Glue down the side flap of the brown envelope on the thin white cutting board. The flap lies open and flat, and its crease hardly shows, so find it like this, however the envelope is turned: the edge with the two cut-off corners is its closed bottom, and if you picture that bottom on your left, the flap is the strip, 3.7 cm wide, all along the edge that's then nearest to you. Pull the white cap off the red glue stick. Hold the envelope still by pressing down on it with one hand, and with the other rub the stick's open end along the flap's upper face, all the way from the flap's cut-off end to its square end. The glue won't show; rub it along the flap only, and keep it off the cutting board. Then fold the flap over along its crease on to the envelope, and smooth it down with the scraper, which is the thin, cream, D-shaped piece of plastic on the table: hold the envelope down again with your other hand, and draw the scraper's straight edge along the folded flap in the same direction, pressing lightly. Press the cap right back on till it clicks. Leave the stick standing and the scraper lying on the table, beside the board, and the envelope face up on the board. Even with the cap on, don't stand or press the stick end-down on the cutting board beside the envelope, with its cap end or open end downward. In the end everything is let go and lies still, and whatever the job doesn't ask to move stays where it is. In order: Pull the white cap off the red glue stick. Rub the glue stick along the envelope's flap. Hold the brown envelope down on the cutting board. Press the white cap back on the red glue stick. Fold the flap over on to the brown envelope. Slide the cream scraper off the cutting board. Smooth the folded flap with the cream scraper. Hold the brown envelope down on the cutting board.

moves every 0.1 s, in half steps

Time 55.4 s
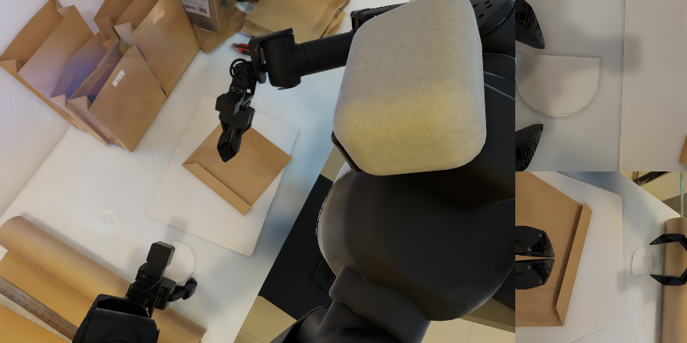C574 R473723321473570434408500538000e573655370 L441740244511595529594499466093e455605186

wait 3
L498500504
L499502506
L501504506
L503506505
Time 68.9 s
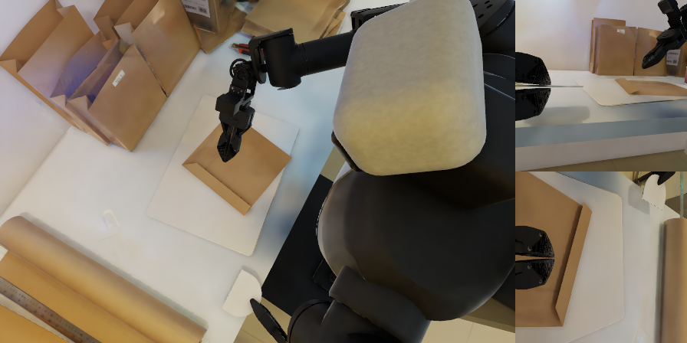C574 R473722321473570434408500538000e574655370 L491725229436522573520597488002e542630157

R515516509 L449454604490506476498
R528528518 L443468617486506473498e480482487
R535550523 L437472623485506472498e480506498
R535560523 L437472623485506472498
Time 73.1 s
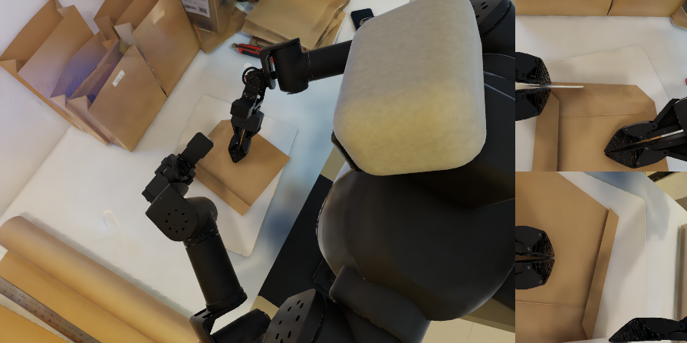C574 R479737325472569433407499538000e576657368 L446724320498587549574535443002e492670216

R511518507 L501508497
R511518507 L501510497
R511518507 L502510496
R511518507 L500500500
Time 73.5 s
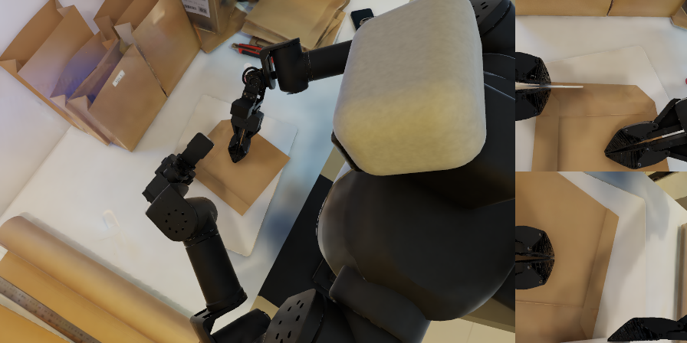C574 R479737325472569433407499538000e576657368 L445724321498587550574535443002e492670216

R511518507 L500500500500500500498
R511518507
R511518507
R511518507
R511518507
R511518507 L502504496
R511518507 L503506493497500499498
R511518507 L504508491
R511518507 L505508490496500498498
R511518507 L510508486
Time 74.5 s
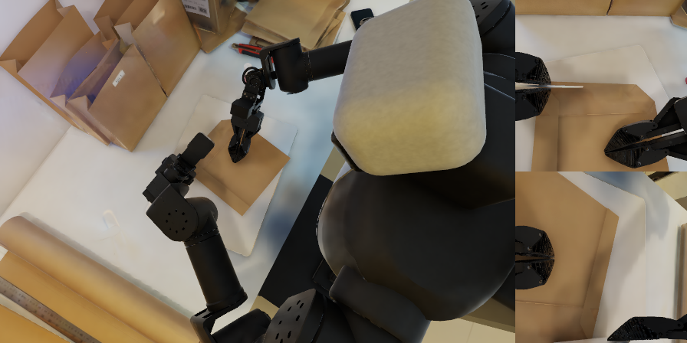C574 R479737325472569433407499538000e576657368 L446724320498587550574535442002e492670215

R511518507 L515510482
R511518507 L520510478
R511518507 L525510475
R512518509 L526510474
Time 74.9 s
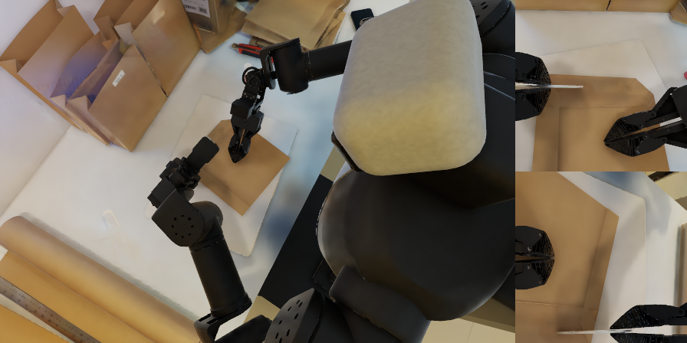C574 R479737325472569433407499538000e576657368 L448724318498587550574535442002e494670213

R512518509 L528510473
R511518507 L530510472
R511518507 L526512474
R512518509 L526512474
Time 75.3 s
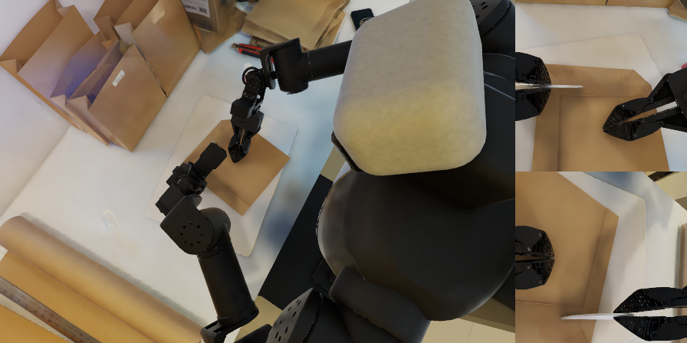C574 R479737325472569433407499538000e576657368 L453724314497587550574535443002e497670208

R512518509 L528512473495500496498
R511518507 L530512472495500496498
R511518507 L528512473
R512518509 L529514475
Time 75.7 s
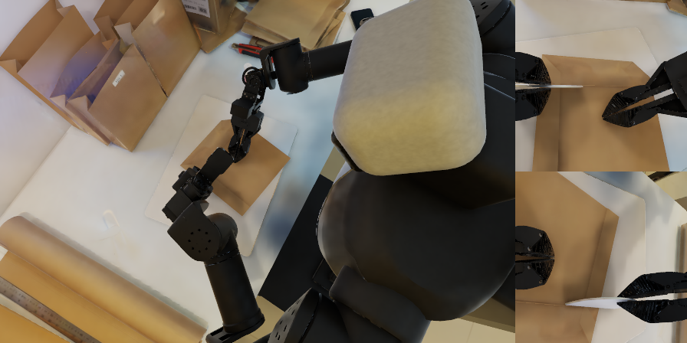C574 R479737325472569433407499538000e576657368 L457724311497587549574535442002e500670205

R512518509 L530514472
R511518507 L533514470
R511518507 L530514472
R512518509 L530512472
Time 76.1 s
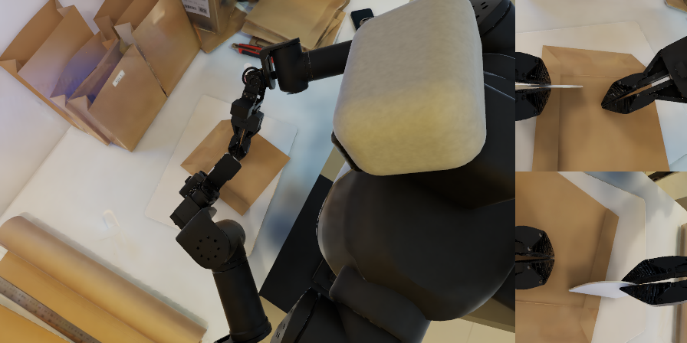C574 R479737325472569433407499538000e576657368 L461724308497587549574535442002e503670201

R512518509 L532512471
R511518507 L532512471
R511518507 L529510475
R512518509 L528510473
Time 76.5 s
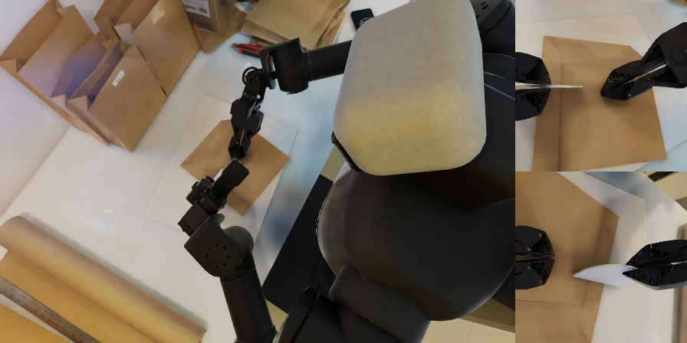C574 R479737325472569433407499538000e576657368 L466724304498587549574535442002e506669197

R512518509 L530512472
R511518507 L530512472
R511518507 L527512476
R512518509 L529514475
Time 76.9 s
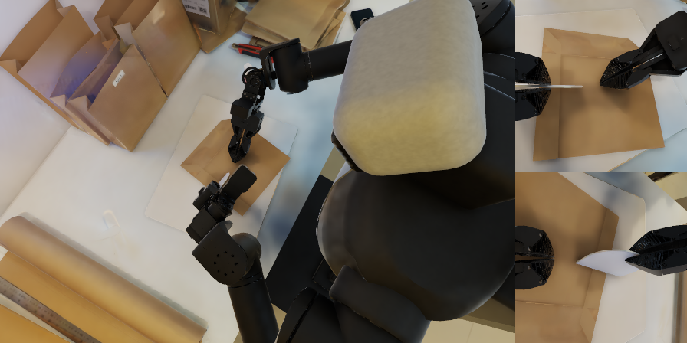C574 R479737325472569433407499538000e576657368 L470724301497587549574535442002e509668193

R512518509 L530514472
R511518507 L533514470
R511518507 L530514472
R512518509 L530512472
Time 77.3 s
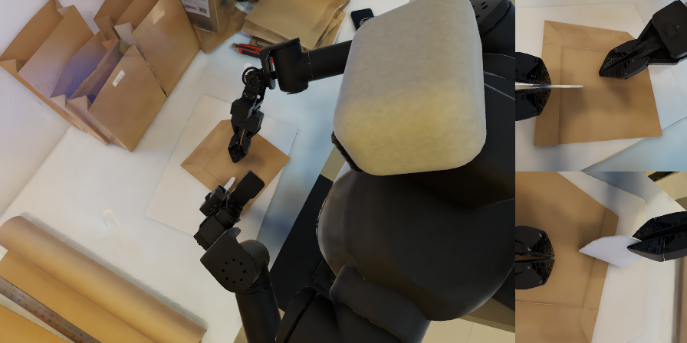C574 R479737325472569433407499538000e576657368 L474724298497587550574535442002e512667189

R512518509 L532512471
R511518507 L533512470
R511518507 L530512472
R512518509 L530512472
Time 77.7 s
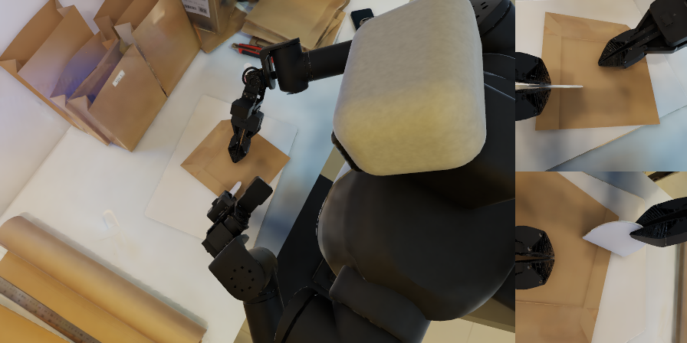C574 R479737325472569433407499538000e576657368 L478724295497587549574535442002e514665186

R512518509 L530510472
R511518507 L533510470
R511518507 L529510475
R512518509 L529510475
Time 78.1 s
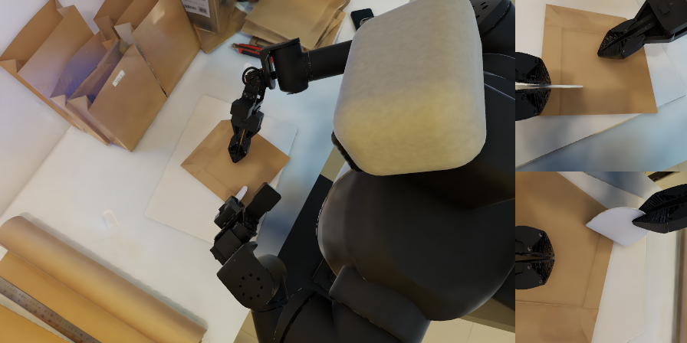C574 R479737325472569433407499538000e576657368 L483724291498587549574535442002e517663181

R512518509 L530510472
R511518507 L532510471
R511518507 L526510474
R512518509 L526510477
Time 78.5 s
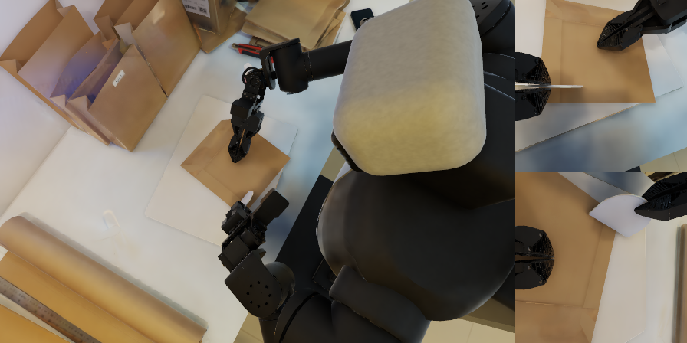C574 R479737325472569433407499538000e576657368 L487725288498587549574535442002e520660178

R512518509 L526510477
R511518507 L526510477
R511518507 L524510478
R512518509 L521508480
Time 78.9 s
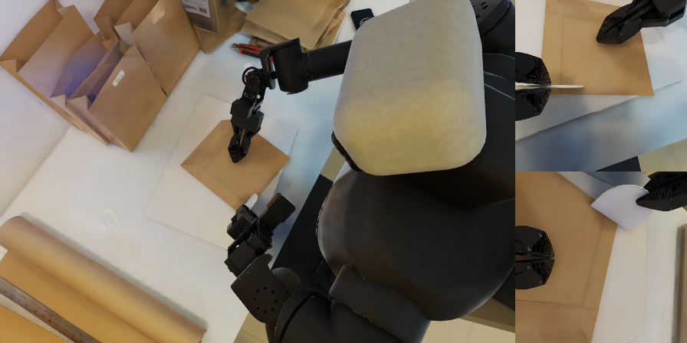C574 R479737325472569433407499538000e576657368 L490725285498587549574535442002e522658175

R512518509 L519508481
R511518507 L514484484
R511518507 L509460488
R512518509 L500464500
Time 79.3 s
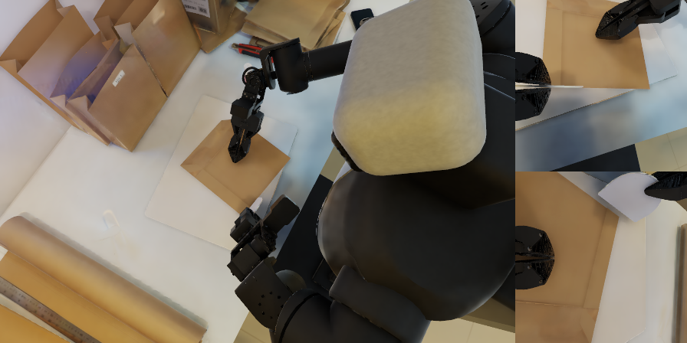C574 R479737325472569433407499538000e576657368 L493721283499588547575532442002e522657173

R512518509 L497488502
R511518507 L497506499
R511518507 L497508499
R512518509 L500500500
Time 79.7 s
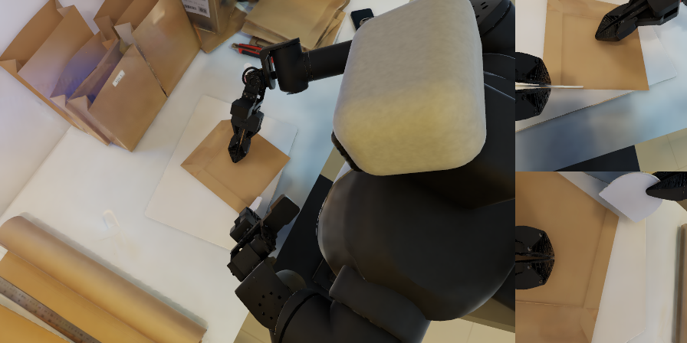C574 R479737325472569433407499538000e576657368 L492721283499588548575532442002e523657173

R512518509 L500500500
R511518507
R511518507
R512518509
R512518509
R511518507
R511518507
R512518509
R512518509
R511518507
R511518507
R511508507 L485498491501494506498
R510498505 L471494480502486511498
R515468509501508497500 L438494456504470521498
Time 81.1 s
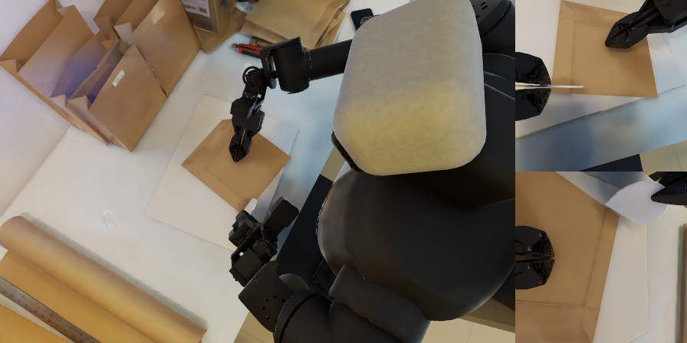C574 R480736326472570434408501539000e579656369 L487720280489587549577539449002e526655172

R514440510500512500500 L411494440507458531498
R519422523499530506500 L401500423508452535498
R527420533499546506500 L395504417507448538498
R547432542497554502500 L391510412507446538498
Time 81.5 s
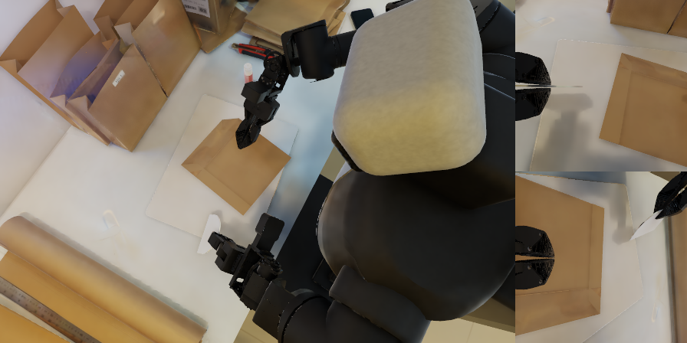C574 R484722332454569444422499563000e595650374 L465719266449574544575563480002e538650170

R550434542496560505500e625462493 L393510414507446538498
R554440546498562504500e624460480 L405518422506452532498
R555438544496562505500 L421526436507458526498
R553440547495562503514 L445536461504474518498
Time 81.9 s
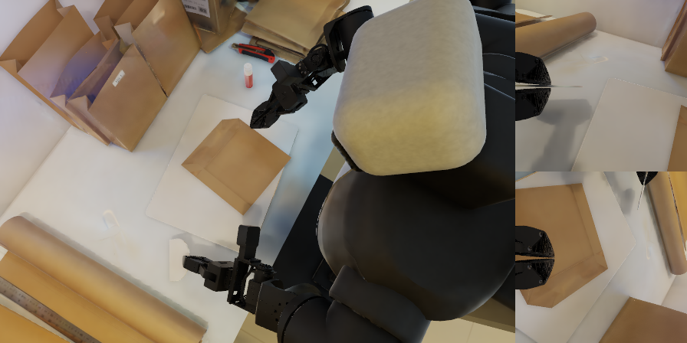C574 R492710342433566466454498589000e617643372 L448722253424559528562578504002e548653177

R556444548497562502506 L470546478501488509498
R556454545497552502521 L485542491
R555464539497540502517e575486430 L491532496
R551480537498524501535e560482442 L496518500
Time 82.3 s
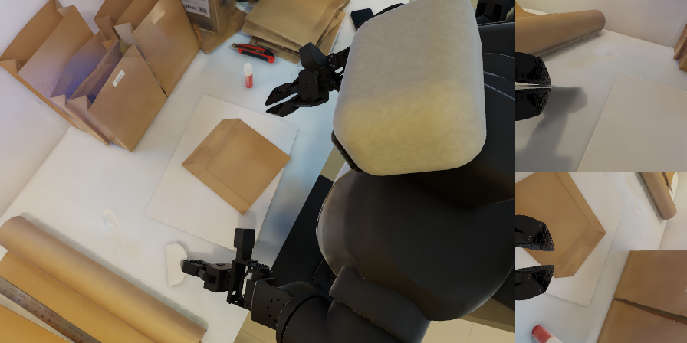C574 R503700352423564494492500600022e634637360 L445731250420555524559581508002e548657181

R548488532498512501527 L496508500e480504494
R546498533502504499528 L497506499e479502489
R545502527502502499517 L500504500
R533504519500500500510
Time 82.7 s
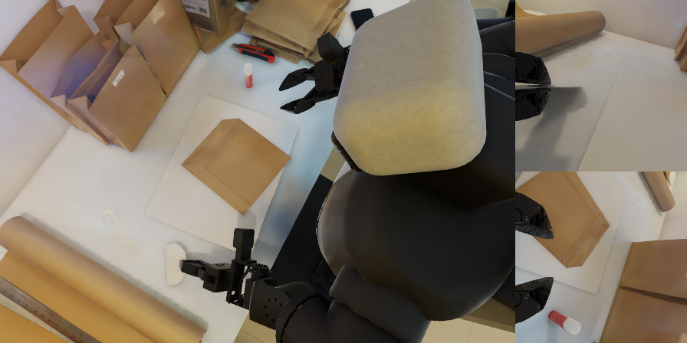C574 R512699358423563496495500600053e642631354 L444731250420555524558581508002e546657180

R526506515
R514504510
R505502504
hold
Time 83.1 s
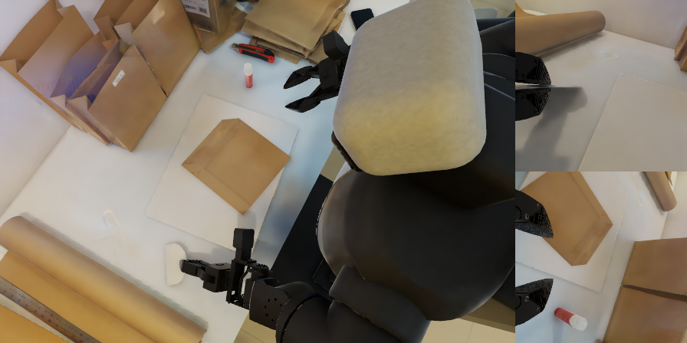C574 R514699359423564496495501600055e644629352 L444731250420555524558581508002e546657180

hold
L500502500500500500522
L500502500500500500522
L498498501500500500518
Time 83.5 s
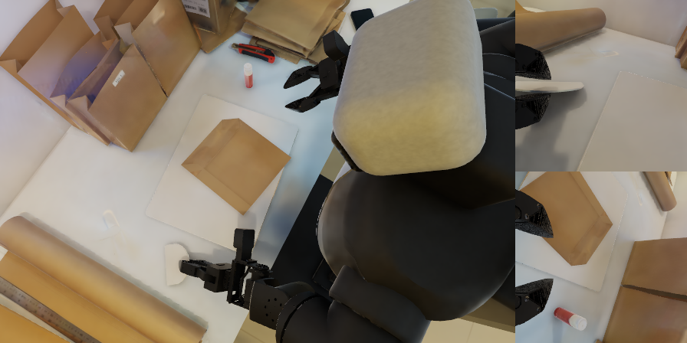C574 R514699359423563496495500600055e644629352 L445732250421556524559580508016e546657180

L496494500501500502508
L496494500
L496496500
hold
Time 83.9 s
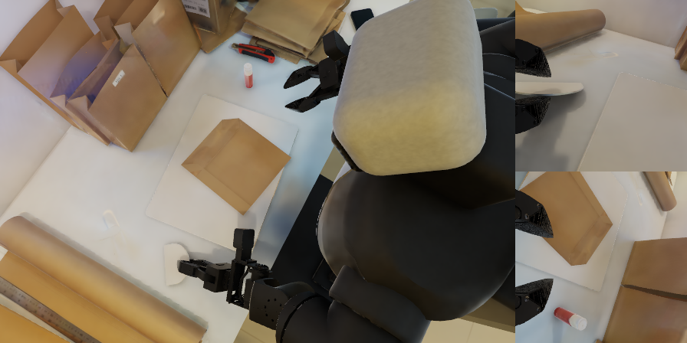C574 R514699359423564496495500600055e644629352 L445732250420555524558581508024e546657180

hold
L504502500500500496500
L508504502500500493500
L515506502502500485500
L525510503502500477500
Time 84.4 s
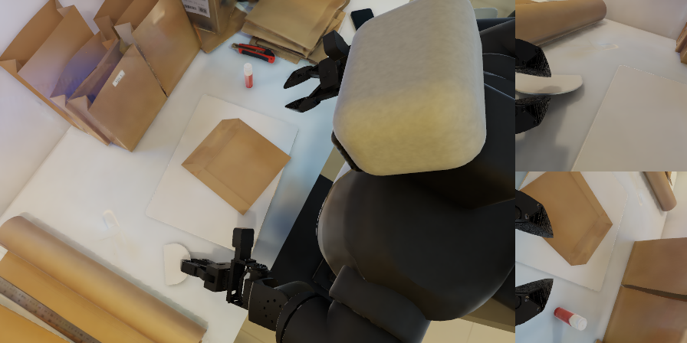C574 R514699359423564496495500600055e644629352 L447733251426562525566575509024e545657180

L524508501504498476500
L527510502505498474500
L527502502502500477500e487494487
L527494502503500482500e489494486
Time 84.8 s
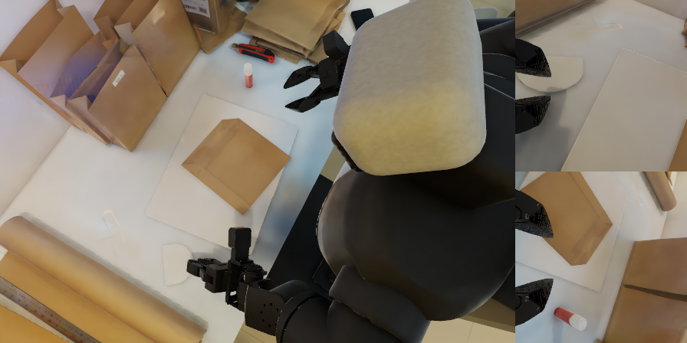C574 R514699359423564496495500600055e644629352 L453735251437574526578562511024e544656178

L532472506502502487521
L532450506501500494521
L530422507502500499526
L530408507502500499517
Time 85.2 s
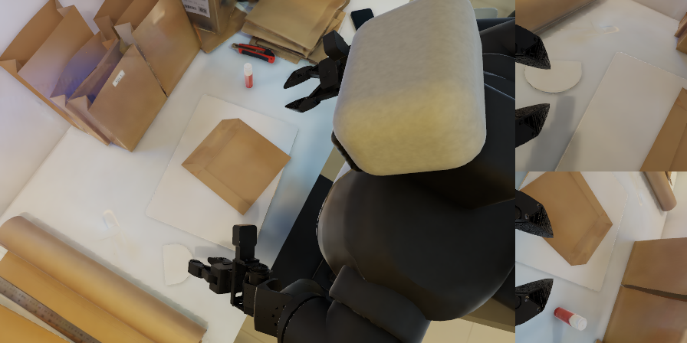C574 R514699359423563496495500600055e644629352 L459723251440576526580559511048e545653175

L521422508502502499510
L517446508
L509474504
L507494503e509500504
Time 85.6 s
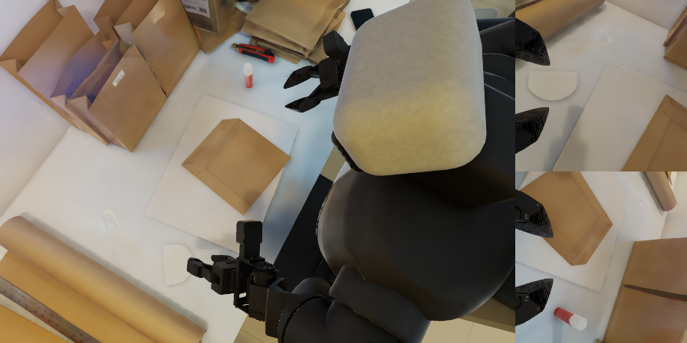C574 R514699359423563496495500600055e644629352 L461713253441576527580559511055e544651173

L504502500e510500505
hold
hold
hold
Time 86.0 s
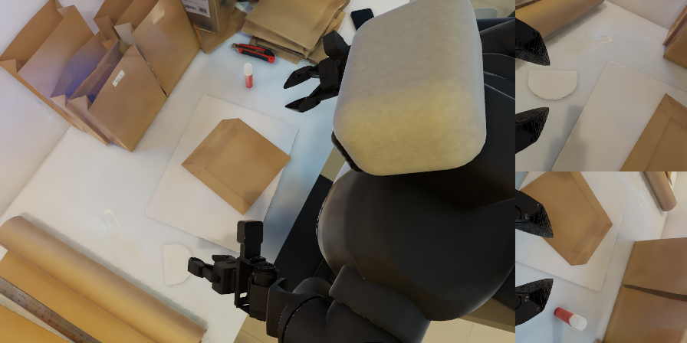C574 R514699359423564496495500600055e644629352 L461713253441576527580558511055e545651173

hold
hold
hold
hold
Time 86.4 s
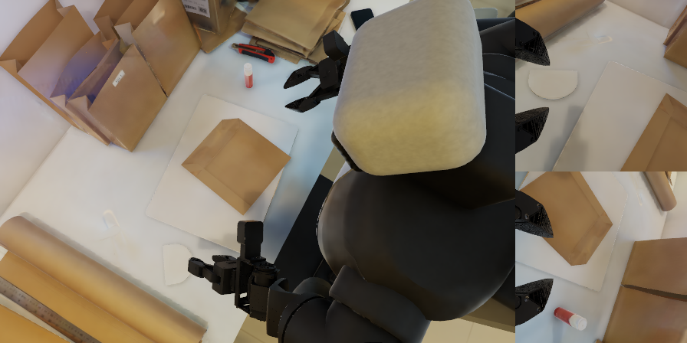C574 R514699359423563496495500600055e644629352 L461713253441576527580558511055e545651173

hold
hold
hold
hold
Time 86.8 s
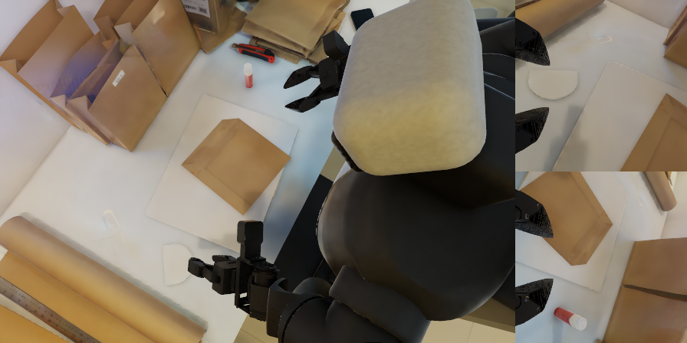C574 R514699359423563496495500600055e644629352 L461713253441576527580558511055e545651173

hold
hold
hold
hold
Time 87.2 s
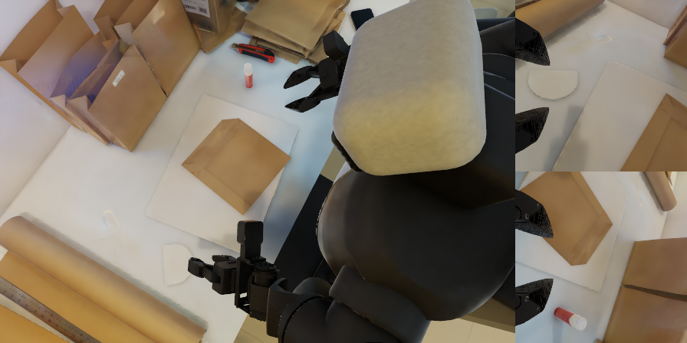C574 R514699359423563496495500600055e644629352 L461713253441576527580558511055e545651173

done
